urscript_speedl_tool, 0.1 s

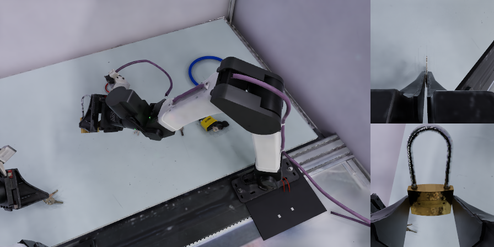R -282 579 353, -86 33 39, 50 73 46, 57. L -403 646 163, 58 65 49, 80 -58 -17, 1. Camera 700, -1 86 51, 100 1 0

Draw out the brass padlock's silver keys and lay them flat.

speedl(in_tool([-0.044, -0.036, 0.066, -0.08, -0.34, -0.65]), a=5) # right
rq_move(208) # right
speedl(in_tool([0.006, -0.039, 0.089, -0.02, -0.05, 0.03]), a=5) # left
rq_move(255) # left
